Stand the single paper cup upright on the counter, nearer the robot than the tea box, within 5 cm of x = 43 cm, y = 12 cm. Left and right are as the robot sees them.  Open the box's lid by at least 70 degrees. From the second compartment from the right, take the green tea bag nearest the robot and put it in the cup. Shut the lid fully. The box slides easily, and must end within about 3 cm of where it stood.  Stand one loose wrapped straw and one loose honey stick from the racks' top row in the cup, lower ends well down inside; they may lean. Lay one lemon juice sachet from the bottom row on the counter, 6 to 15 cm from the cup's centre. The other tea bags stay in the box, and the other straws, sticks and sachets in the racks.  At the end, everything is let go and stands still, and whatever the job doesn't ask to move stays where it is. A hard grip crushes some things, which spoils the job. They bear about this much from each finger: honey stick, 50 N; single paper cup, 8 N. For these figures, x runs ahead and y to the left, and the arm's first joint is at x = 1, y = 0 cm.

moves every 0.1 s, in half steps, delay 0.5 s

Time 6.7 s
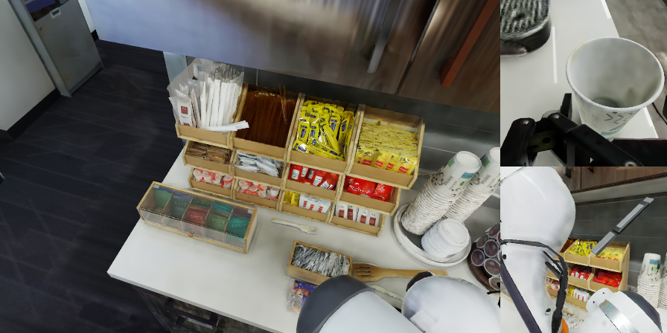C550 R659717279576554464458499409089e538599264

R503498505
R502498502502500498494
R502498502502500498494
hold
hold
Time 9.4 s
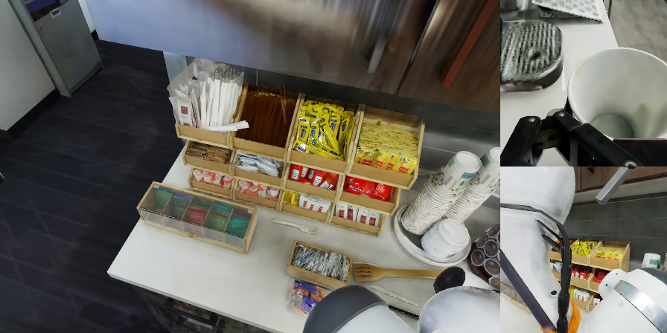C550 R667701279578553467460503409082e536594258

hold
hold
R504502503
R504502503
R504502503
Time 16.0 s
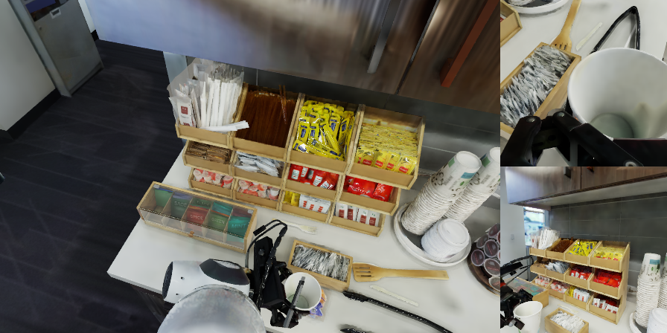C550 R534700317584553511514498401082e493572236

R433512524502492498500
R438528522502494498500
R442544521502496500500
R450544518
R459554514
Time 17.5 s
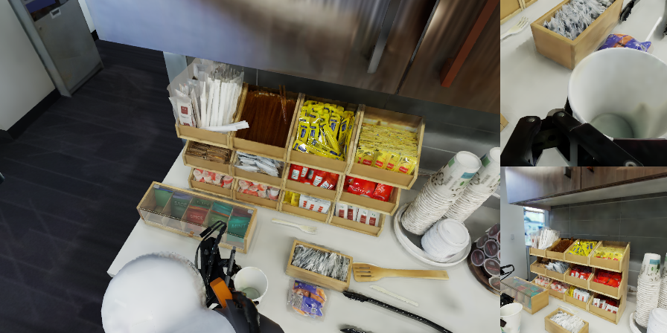C550 R506715326581555519525498403082e485579254

R501520508507498497500
R501514508505496497500
R501508508505496497500
R501504508505498497500
R503500507505498497500
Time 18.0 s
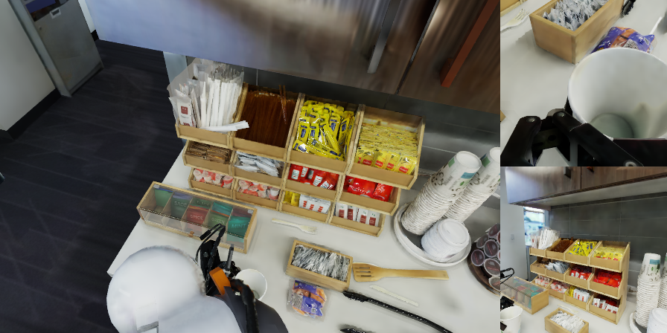C550 R505718326581555520525498403082e485581258

R503500507505498497500
R501500504505498497500
R501500504
hold
hold
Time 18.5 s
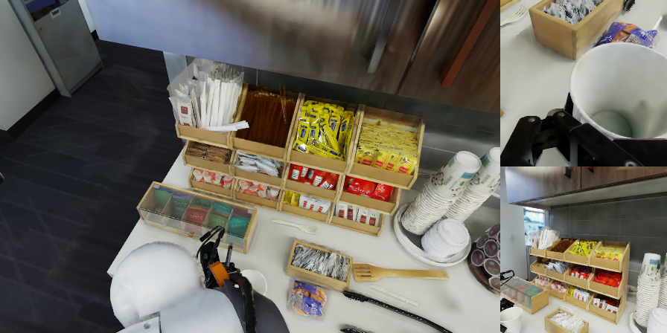C550 R505720326582554520525498403082e484582260

hold
hold
hold
hold
hold
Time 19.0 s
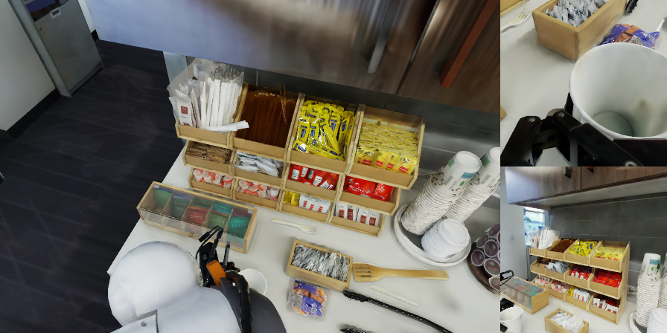C550 R505720327582553522526499403082e483582260

R500500500500500502506
R498500500500500502506
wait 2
R479498495
R459498487
R440490482504504503500
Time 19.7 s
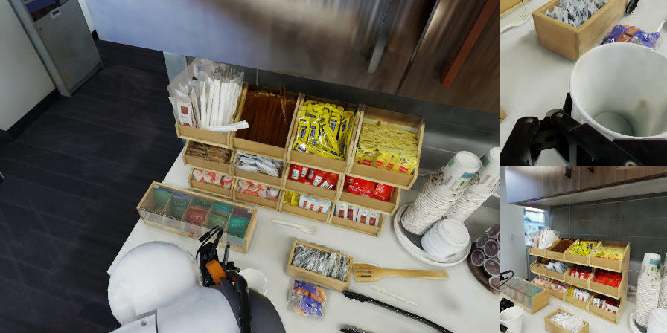C550 R505720327582553522526499403087e483582260

R431482477505508505500
R445462479513522510500
R464444482518532517500
R484428487521540522500
R494420489524544524500
R495424491524546524500
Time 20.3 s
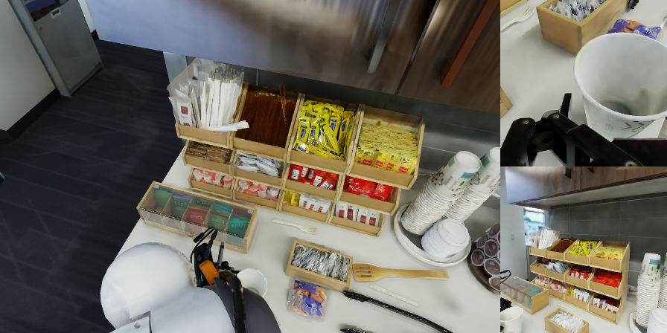C550 R500720326581553522526501403089e482582259

R493430493526546526500
R490442498526546526460
R485452504526546526460
R482464511524546528460
R477472517524544528464
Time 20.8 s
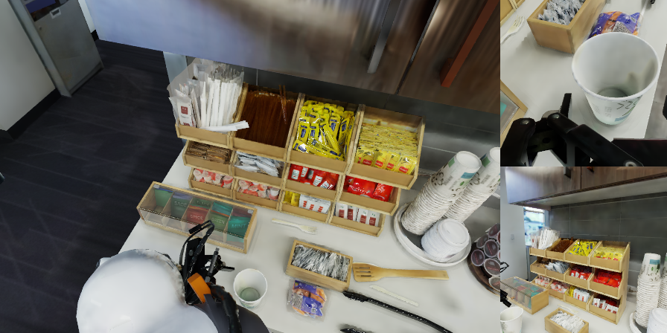C550 R494710325578561512503516401089e483578252

R474480524526544528473
R471486530525544530482
R468492535525546530492
R465494539525546530500
R465498543526546528500
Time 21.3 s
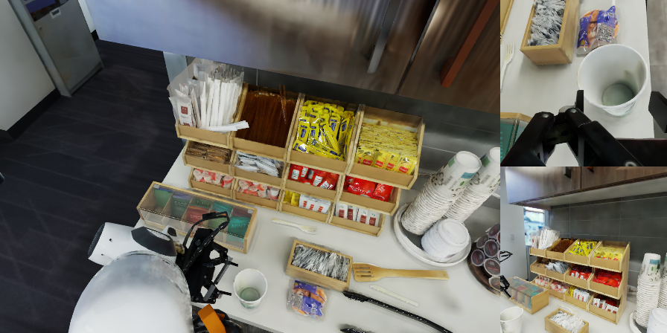C550 R491701327571571502473530408058e486575245

R462502545526544528500
R460506546526544528500
R460508548525544530500
R460508550524546530500
R461506551524546530500
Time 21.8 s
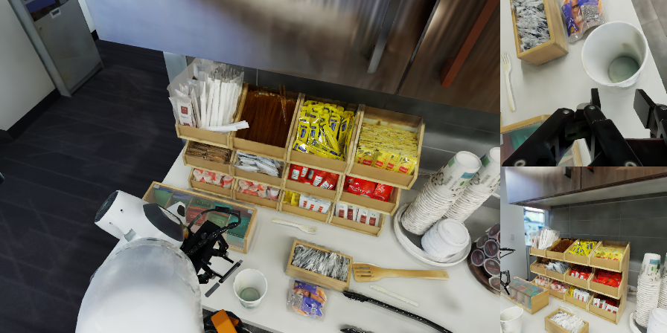C550 R486698333558581498445537426040e487575245

R459508552524546528500
R459508552524544528500
R457512552524544528500
R456514550526544528500
R455518552526546528500
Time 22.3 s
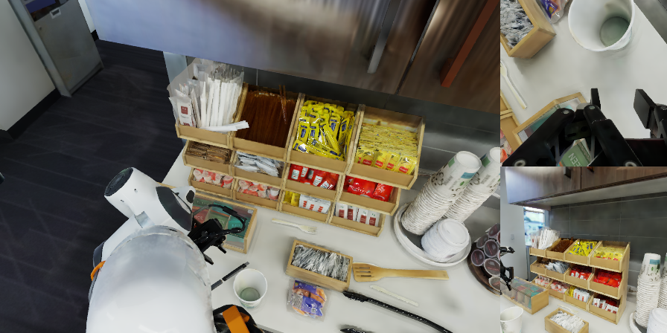C550 R480698341545589498423538448040e488575246

R453520551524546528500
R449526553524544530500
R447532554524544530500
R447536552522542528500
R452536545521538524500
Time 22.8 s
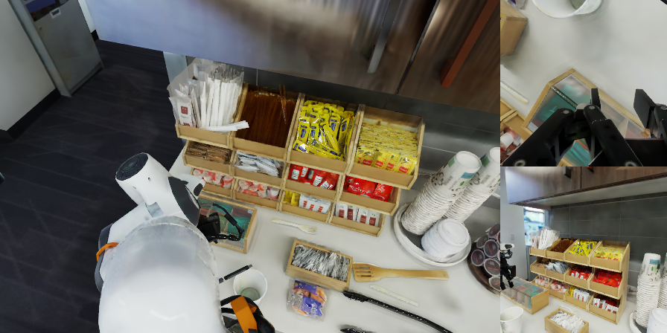C550 R473698351529596505407529480040e488576249

R457534540517532521500
R469524527512522516500
R474520524508518513500
R476516522508516511500
R476514521508516511500
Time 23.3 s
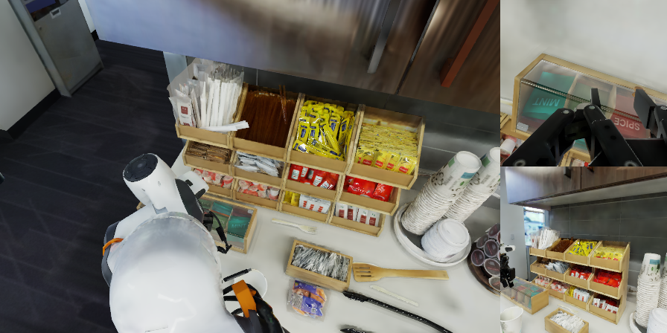C550 R464703359516598514401515509040e488578253

R477514519507514509500
R479514517507512509500
R481514519507512507500
R481514519507512507500
R485512516505508507500
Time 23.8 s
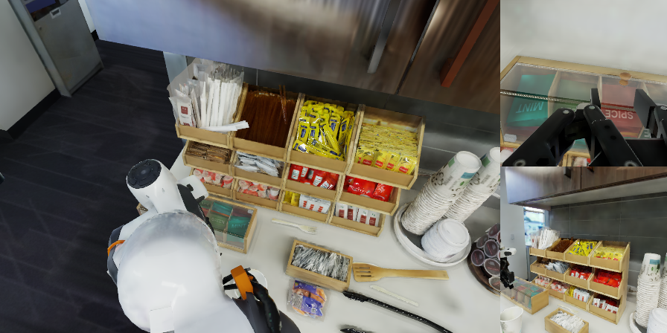C550 R460706363511598519402507521040e487580257

R490510513503504505500
R494506509
R495504507
R495504507
R495504507
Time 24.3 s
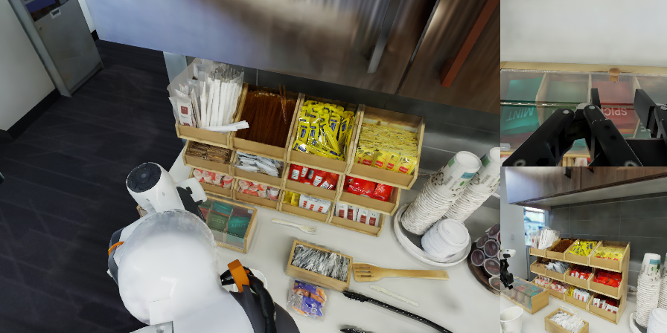C550 R457708365508597522404501529040e487581259

R495504505
R497504504
hold
hold
hold
hold
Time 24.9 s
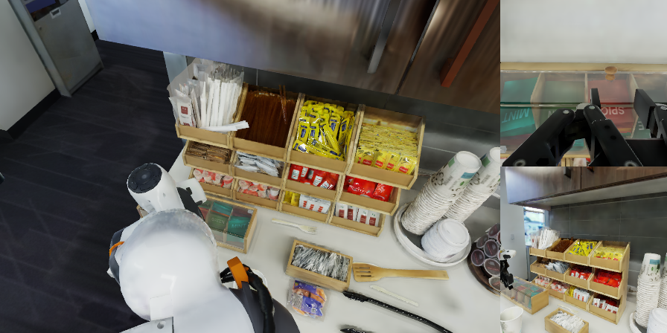C550 R456708366507597523404500530040e486581260

hold
R497528495
R493556495
R492580497
R496594499
R501586504
R505572509
R504552515
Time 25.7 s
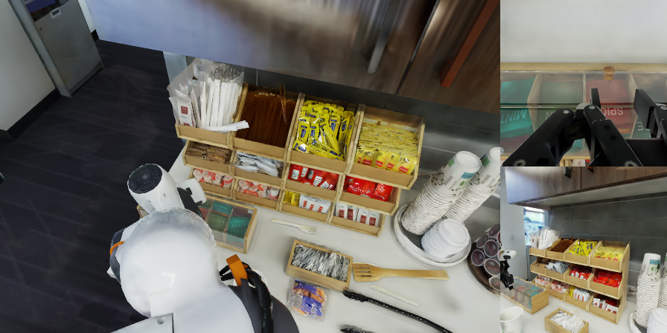C550 R456710367507597523405499530040e486582261

R503540517
R502522512
R501512508
R501504506
R499498504
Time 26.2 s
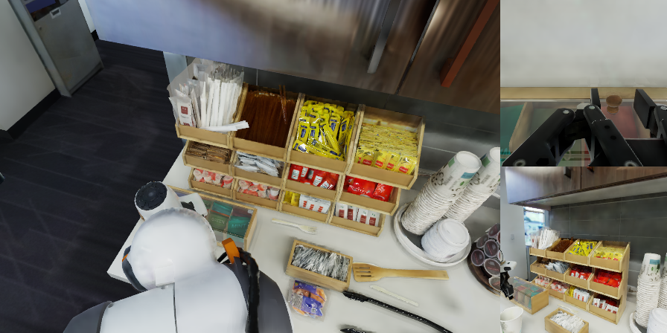C550 R455726366506597522405499530040e484588269

R502498502502500498460
R502498500502500498460
R502500500500500498463
R500500498500500498473
R500500498500500500482
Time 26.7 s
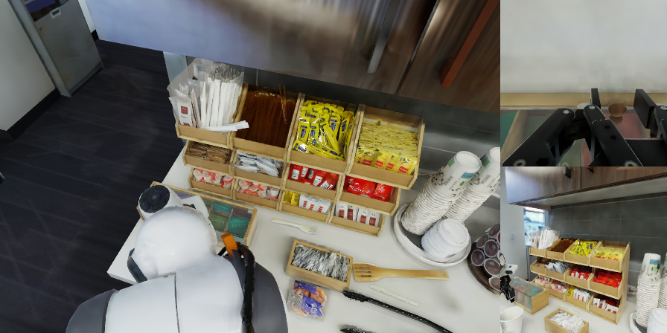C550 R455729368506597522405499530040e483591272

R500500498500500500484
R500500498500500500484
R500500498500500500484
hold
hold
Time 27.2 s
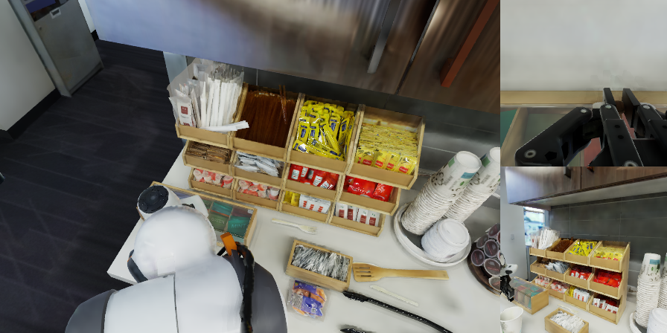C550 R456729368507597523405500530016e483590272

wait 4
R499490494
R498482489
R497462483504500499490
R494444477511500496490
R494426475517500495490
R494410477521500493490
R497400483523500494490
R500394490525500496490
R504394499525500496490
R507396505525500496490
R510398512525500496490
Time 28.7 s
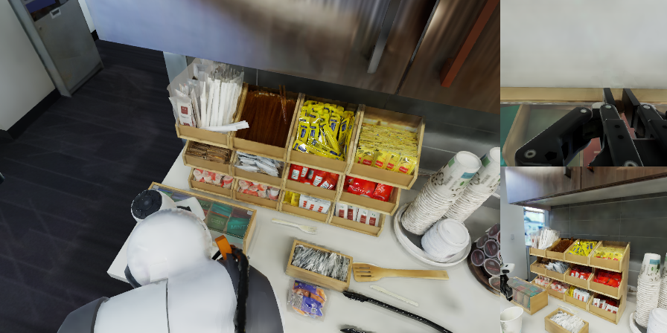C550 R455725366510596528405501530016e482588268

R509402518525500496490
R513404522521500497490
R514406527515500496490
R512418524502500500490
R513428522491500503490
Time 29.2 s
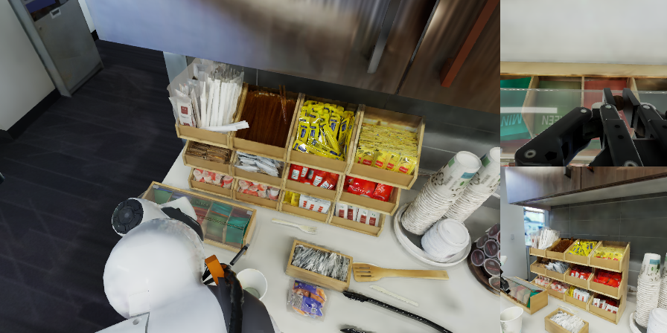C550 R454713366514591539405501530016e482582260

R513434522481500503490
R514438525477498504490
R514440527470498507490
R514442529466496509490
R513442532462496510490
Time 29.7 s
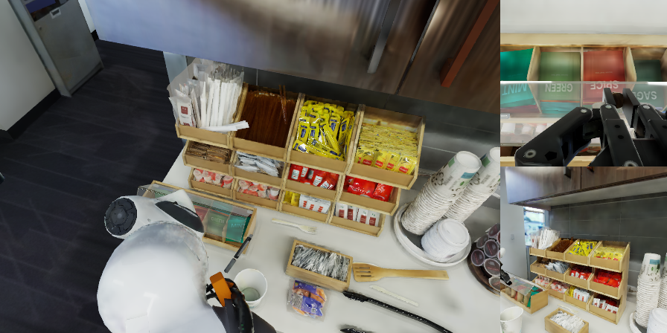C550 R455702369513588545405499531016e484579254

R510444538458496511490
R507448546457494513490
R502452549457494515490
R498458552457494517490
R496462552459494518490
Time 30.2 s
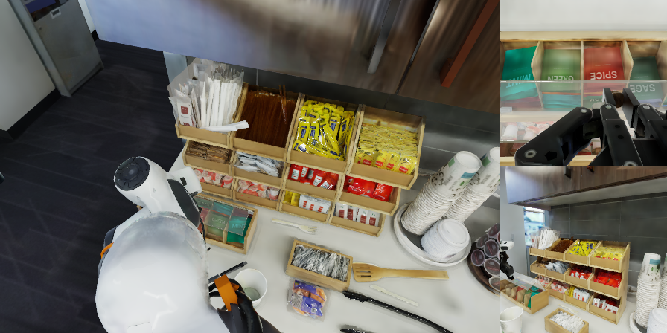C550 R458695371510595528405500532016e485579255

R495466554459494518490
R494470552463494518490
R491476543471494516490
R490478539475494516490
R488480535477496515490
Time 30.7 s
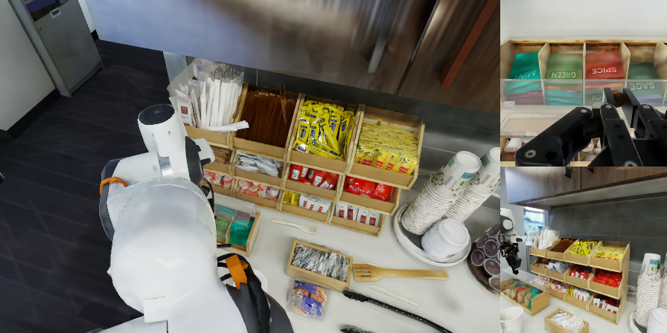C550 R461689377504600503405502532016e485584264

R487482528479496515490
R485484528481496515490
R486484526481496515490
R481486515485496516490
R479488507490496515490
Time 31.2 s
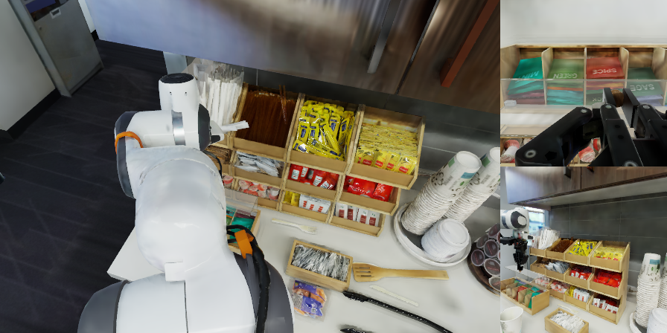C550 R463686382499599487405504532016e485593275

R477490502494496513490
R478490500496496512490
R478490498496496512490
R478490498496496512490
R478490498496496512490
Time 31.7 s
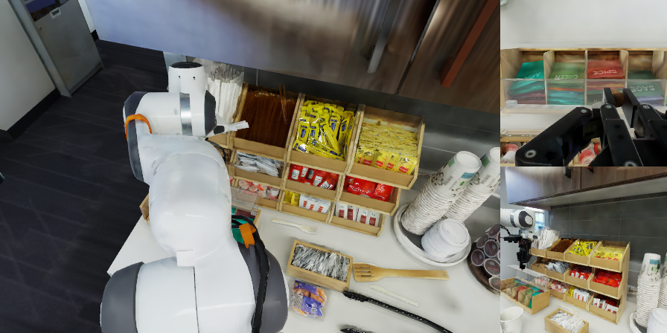C550 R464685385497597477405505532016e485601283

R478490498496496512490
R482490501496496512490
R488490502498496510490
R494490501499498506490
R498492502
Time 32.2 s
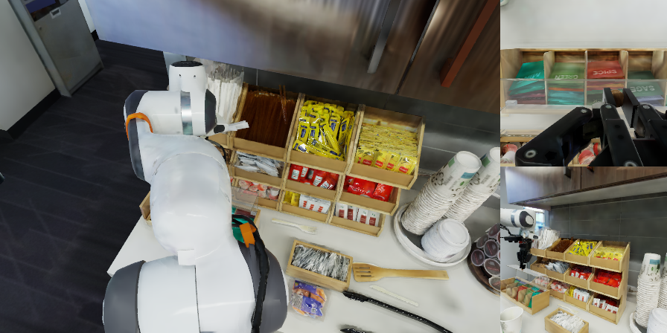C550 R463685385497597477405504532016e485602284

R500492500
R500492498
R502492498
R502492498
R504492499
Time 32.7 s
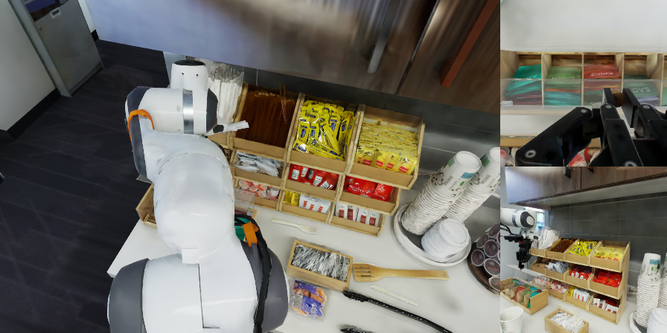C550 R461685385492596475405500530016e486603285

R504492499
R504494499
R505494497
R505496497
R505496497
R505496497
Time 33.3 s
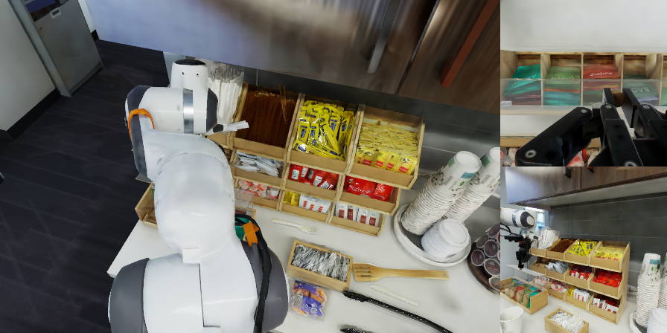C550 R460684385492596475405500530016e486604285

R505496497500500498540
R505496497500500498540
R505498497500500498540
R505510497498500498534
R501516484503486496526
R494510473505472493517
